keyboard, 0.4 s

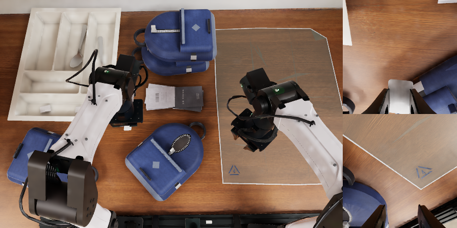R 184 767 181, -15 98 -14, 68 0 -73, 31. L -140 785 243, -4 100 -6, 100 4 5, 19. Camera 896, -2 95 32, 100 2 0

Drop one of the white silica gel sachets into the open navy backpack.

L> d55 s17 e17 x13
